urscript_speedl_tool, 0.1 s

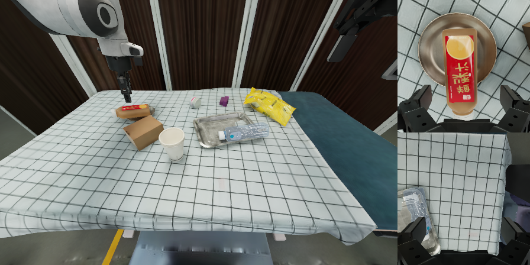R 241 56 209, 0 100 -2, -3 -2 -100, 85. L -305 245 505, -11 99 -5, 36 -1 -93, 79. Camera 357, -1 67 74, 100 2 0

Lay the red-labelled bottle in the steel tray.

speedl(in_tool([0.000, 0.000, 0.000, 0.00, 0.00, 0.00]), a=5) # right
rq_move(0) # right
speedl(in_tool([0.002, -0.003, 0.001, 0.00, 0.00, 0.00]), a=5) # left
rq_move(19) # left
